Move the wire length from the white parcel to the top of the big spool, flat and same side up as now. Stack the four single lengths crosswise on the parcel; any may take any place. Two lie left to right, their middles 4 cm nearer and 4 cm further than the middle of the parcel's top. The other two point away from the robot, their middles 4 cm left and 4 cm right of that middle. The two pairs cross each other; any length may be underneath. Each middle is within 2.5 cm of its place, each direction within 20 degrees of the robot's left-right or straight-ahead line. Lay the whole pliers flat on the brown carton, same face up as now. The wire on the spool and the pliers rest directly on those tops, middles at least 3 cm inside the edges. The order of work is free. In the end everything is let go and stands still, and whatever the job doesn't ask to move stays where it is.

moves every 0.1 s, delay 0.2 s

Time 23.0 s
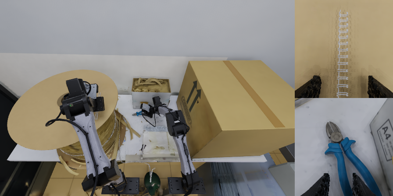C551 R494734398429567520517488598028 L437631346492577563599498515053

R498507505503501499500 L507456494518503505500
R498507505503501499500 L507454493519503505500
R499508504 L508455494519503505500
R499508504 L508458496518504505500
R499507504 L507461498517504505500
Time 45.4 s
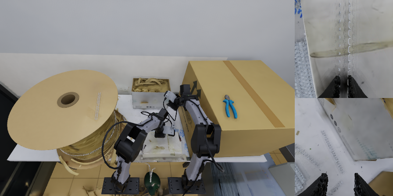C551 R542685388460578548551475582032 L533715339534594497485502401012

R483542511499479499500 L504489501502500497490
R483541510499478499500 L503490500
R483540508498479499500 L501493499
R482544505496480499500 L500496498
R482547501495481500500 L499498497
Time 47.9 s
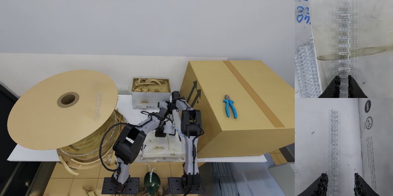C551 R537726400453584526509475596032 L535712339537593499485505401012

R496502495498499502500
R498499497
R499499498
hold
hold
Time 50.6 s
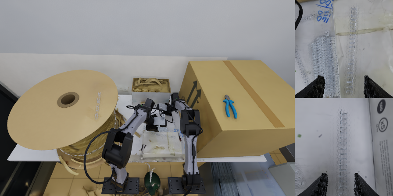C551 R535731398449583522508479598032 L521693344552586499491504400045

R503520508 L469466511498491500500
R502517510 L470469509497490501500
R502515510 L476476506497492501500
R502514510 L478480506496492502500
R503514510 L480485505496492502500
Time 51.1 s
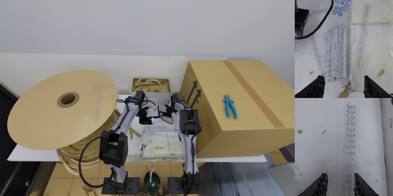C551 R535736397449584519507481598032 L510681351553585505503504400045

R503513510 L480487506496492502500
R503514510 L481492506495492503500
R502513510 L483495506495493503500
R502512510 L486499506496494503500
R502510511 L486503506495495503500
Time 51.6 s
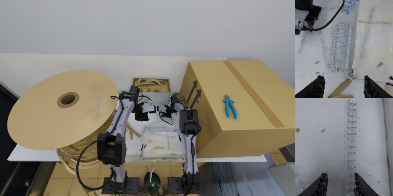C551 R535737397449584519507481598032 L504672353552585508511503401045

R502509511503500500500 L487505507495495504500
R502509511503500500500 L487504508496495504500
R503510511503500500500 L487506509496495504500
R502508509 L488509508495495503500
R502506505 L490510508496496503500
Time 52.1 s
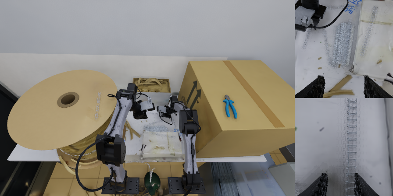C551 R535739398449584520507481598032 L501668353551585510515503401045

R502506503 L492511507496497503500
R502506503 L493511507496498503500
R502506502 L493511507496498503500
R502506501 L493511507497498503500
R503506499 L494510505497498502500
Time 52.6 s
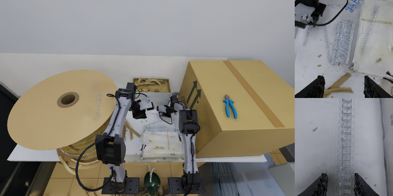C551 R535739400449583521506479598032 L500668354550586510517502401045

R503506499 L496506503
R503506499 L498503502
R503506499
R503506499
R502506499
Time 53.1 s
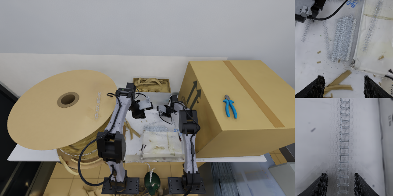C551 R535739400448583522506479597032 L498671355548587509519499402045

R502506499
R503506499
R502506499500501498469
R502506499500501498469
R502504498499501499488
R502504496498501499489
R502504496498501499489
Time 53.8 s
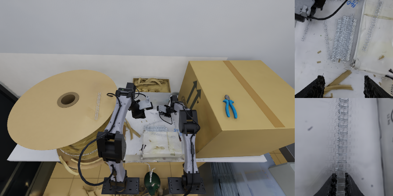C551 R535740401448582523507478597012 L498671355548587509519499402045

R502504496498501499489
R501489493
R501474491
R501468490
R500455486
R500441482
R499437483
R496430481
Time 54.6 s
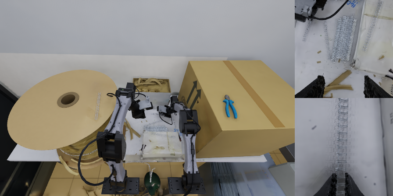C551 R536739398449584521507479598012 L498671355548587509519499402045

R494428476503500502490
R493433472503500503490
R493435470503500503490
R493440466503501504490
R493442462503502504490
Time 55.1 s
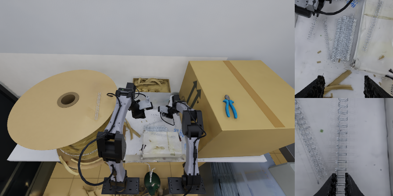C551 R537727389452585520507481598012 L498671355548587509519499402045

R492449475504502504490
R491448477506502505490
R491449473505503505490
R490449463504503505490
R490450476506503505490
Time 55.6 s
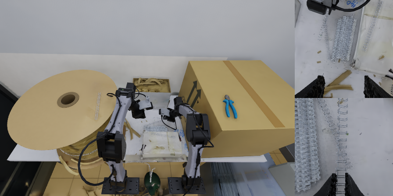C551 R538720376452586519509484598012 L498671355548587509519499402045

R490450476506503505490
R491454471505503505490
R491454462504504505490
R491457473505503505490
R490458473505502505490
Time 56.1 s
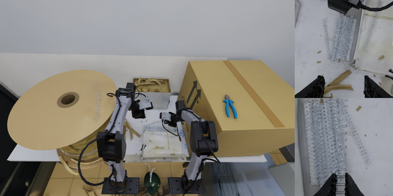C551 R537712362452585519513485598012 L498671355548587509519499402045

R491463467504502505490
R490465456503502505490
R490466468504502505490
R490468469504501505490 L506512506500499501491
R491473463502501504490 L512524513500498501491
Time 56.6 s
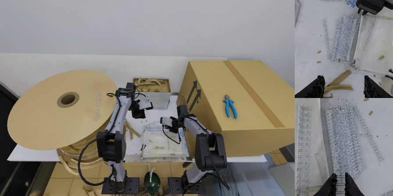C551 R536706350452585522516483597012 L498671355548587509519499402045

R490476452501501504490 L517536519500497502495
R491475464503500504490 L515533516500498502500
R491477464503500505490 L517534518501498503493
R492482461501500504490 L517534521502497504493
R491484453501500504490 L519541523502496504500
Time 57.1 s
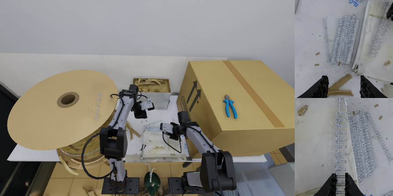C551 R535702338451584524516481597012 L501678359548587507522496403035

R491481465502500504490 L515535517501497504500
R493485470501501504490 L515535518502497504500
R494492472500501504490 L516534521503497504500
R494496468500501504490 L519541523503496504500
R493492476502500504490 L516535517502497504500
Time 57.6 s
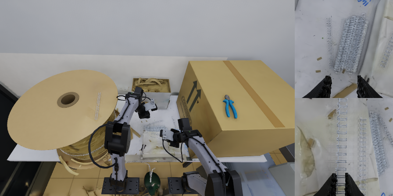C551 R533702326451584525516481597012 L507689365546588509526496404031

R494494483502500504490 L515536517502497504500
R494500488502500504490 L516534520503497504500
R495505489502500504490 L519540522502496504500
R494498494504500504490 L516532517502497503500
R493498501506500505490 L516530519504497503500
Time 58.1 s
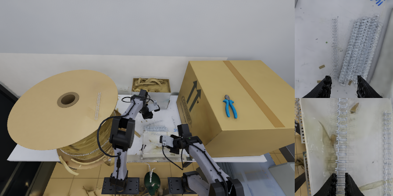C551 R533707318451585521516485598012 L512702371543590509530495405031

R492501504507500505490 L516527523506497503500
R493504503506500505490 L517528522506498503500
R493498504506500505490 L516531519505498503500
R493493504505500504490 L513527515505499502500
R494492502504500503490 L511522515506499502500
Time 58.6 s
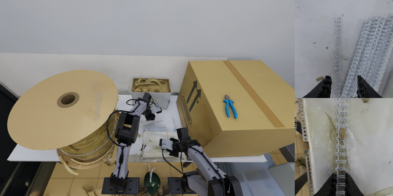C551 R533713316451584522516484597012 L516716375540591508533494406031

R495491501504501503490 L509517513506499502500
R496491500503501503490 L508516509505500502500
R496491500503501503490 L508516507504500502500
R496491500503500503490 L507517504504501502500
R497492500502500503490 L506518502503501502500
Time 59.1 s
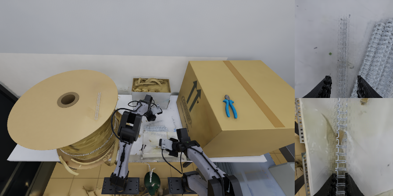C551 R532713317450583523516483597012 L518722378540591511535496406031

R497494500 L506517501503501502500
R497496500 L505519499502501502500
R497497499 L505521498501501503500
R498497499 L504519497
R498497499 L504515497
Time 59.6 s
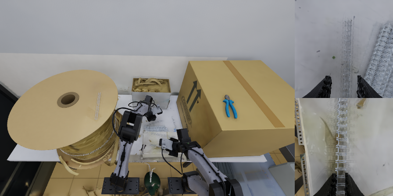C551 R532712317449582526518481597012 L518725380540591513535497406031

R498498499 L504511497502501502500
R498498500 L505510497502501502500
L505510497502501502500
L505509497502501502500
L504507498
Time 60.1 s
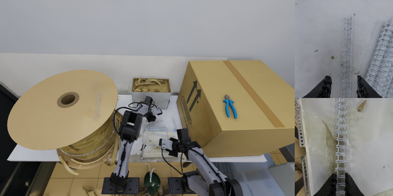C551 R532711317448582525517481597012 L518727380540591512535497406031

L502504500
L500502501
L499502501
L499502499
hold
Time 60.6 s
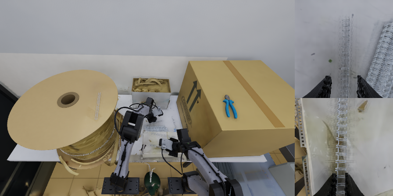C551 R531711317448582525517482597012 L520729379539591514534499406031

hold
hold
hold
hold
hold
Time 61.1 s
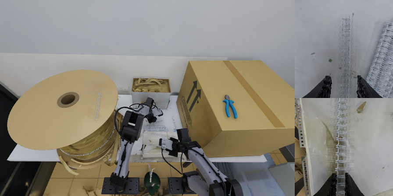C551 R531711317448581525517481597012 L520729379539591514535500406031

R501501500500500499535 L499506500
R501500500500500499535 L499511500
R501500500500500499525 L499516500
L499519500499501500500
R500488501 L500517502
R499476502 L500514503
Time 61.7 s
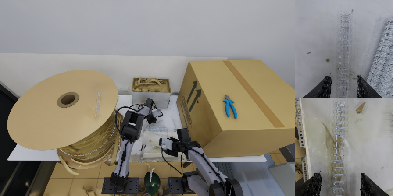C551 R531711317448581525517481597045 L519732379538591513535499406031

R500465502501501500500 L500511504
R502461498501502500500 L500510504
R506463492499507500500 L500511503
R510465489497511501500 L500512502
R514470489495517502500 L500509502
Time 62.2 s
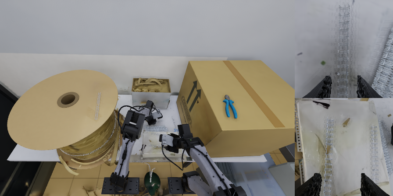C551 R531699320447580528517478596045 L520738379538592512535498406031

R519473491495522503500 L500504503
R521476492494527503500 L499504501
R522476494495529504500 L499504501
R522475495496530504500 L499504500
R523475497497531504500 L499504500
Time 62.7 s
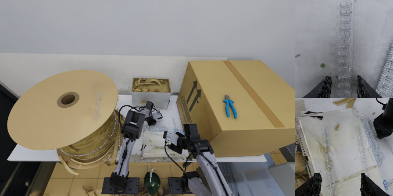C551 R534685317449578537536481591045 L520740379538591513535499406030

R523475498497531505500 L499504500
R524475499498532505500 L499504499
R525475499499532505500 L499504499
R525474499500532504500 L500503499
R525473500500532504500 L500503498
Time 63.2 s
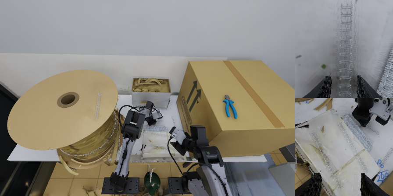C551 R540674315458576551565486575045 L520740379539591513534499406030

R525472500501533504500 L500503498
R525473500502533504500 L500503498
R526474500503533504500 L500503498
R523481501503526503500 L500503498
R523481502504525502500 L500503498
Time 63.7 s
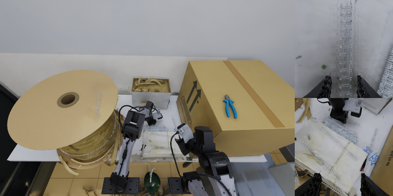C551 R546663314473573563586490549045 L520740379539591513534499406030

R522482501504524502500 L500503498
R520479501505523501500 L500503498
R518484503505519501500 L500503498
R517487504505517500500 L500503498
R517489504504516500500 L500503498
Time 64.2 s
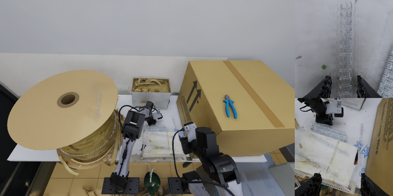C551 R551656313485571568596493529045 L520740380539591513534500406030

R516487504504515500500 L500503498
R515486505505515500500 L500503498
R514488505504515500500 L499503498
R513488505504514500500 L500503498
R513489505504513499500 L500503498
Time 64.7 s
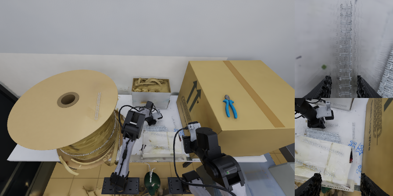C551 R553653312493570571598494516045 L520740380539591513534500406030

R512491505504511499500 L500503498
R511494505504509499500 L500503498
R510495505504508499500 L500503498
R509495505504507498500 L500503498
R508495505504506498500 L500503498
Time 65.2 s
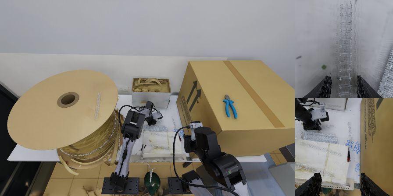C551 R555651312497570571599495510045 L520740380539591513534500406030

R507495505504505499500 L500503498
R504496504503503499500 L500503498
R502496504503502500500 L500503498
R500496503 L500503498
R499497503 L499503498
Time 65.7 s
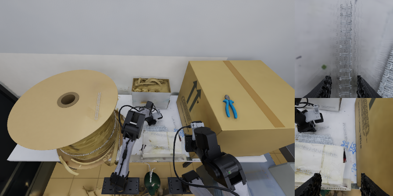C551 R557651313502569572600492504045 L520740380539591513534500406030

R499498502 L499503498
R498499501 L500503498
L500503498
L500503498
L500503498
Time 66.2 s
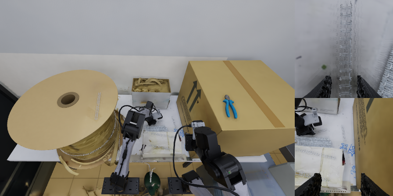C551 R557650313503568574600493503045 L520740380539591513534500406030

L500503498
L500503498499499500470
L500503498499499500470
L499503496498499501488
L498503495497499501489
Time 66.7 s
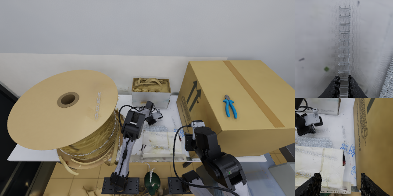C551 R557650313502567574600493503045 L520740380539591515533501406012

L497503495497499501489
L498488496
L499473496
L499466496
L498452495498498501490
L498438496501496501490
L499435499503495500490
L501425501507491500490
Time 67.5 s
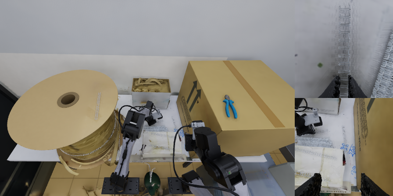C551 R557650313502567574600493503045 L519739377538592509534495406012

L503420499508487500490
L504430498508488500490
L505431493508484500490
L503434488508480500490
L501441490507482500490
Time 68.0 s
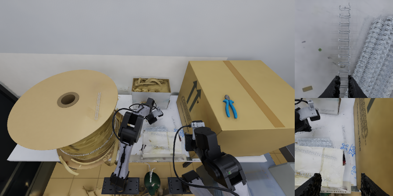C551 R557650313502567574600493503046 L519725374535593512544495410012

L502435491509480499490
L501433490510477500490
L500442492509481500490
L502444489510479499490
L500448484510475500490
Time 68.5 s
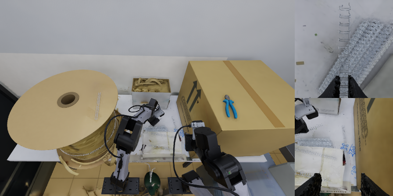C551 R557650313502567574600493503046 L519714365528594518562496422012

L498454474509472500490
L501454473510470500490
L500457471511469499490
L498461469511468500490
L496465481510475499490
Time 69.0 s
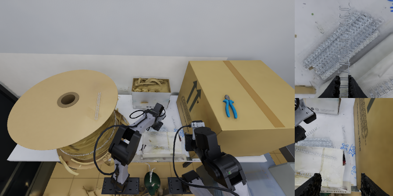C551 R557650313502567574600493503046 L521707352519595524580499440012

L496465481511475498490
L495467478511475498490
L495468478511478498490
L498471478511480497490
L495477481510479497490
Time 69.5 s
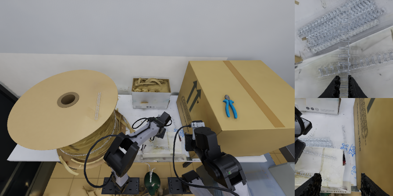C551 R557650313502567574600493503046 L521706339507596529593504463012

R502501515496499499493 L495484488510483497490
R504502530492499498493 L496488495510487497490
R504503543489497497495 L497490502511490496490
R496497536493493498500 L500484507512493495490
R493495536496491499492 L504486511512495494490
